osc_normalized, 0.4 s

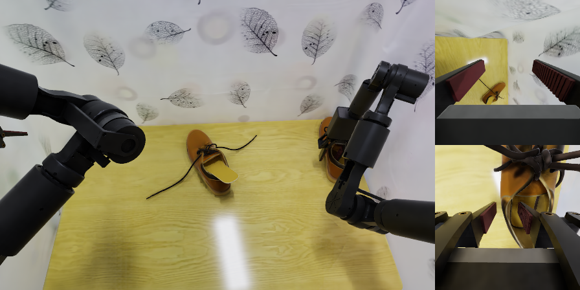R 469 -367 49, -5 2 -100, -17 -98 -1, 43. L 415 430 397, 53 -2 -85, 85 -1 53, 86. Camera -5 27 892, 54 -2 -84, -5 -100 0

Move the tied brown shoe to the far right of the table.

[0.004, -0.001, -0.003, 0.005, -0.009, -0.006, 1.00, 0.000, 0.000, 0.000, 0.000, 0.000, 0.000, -1.00]
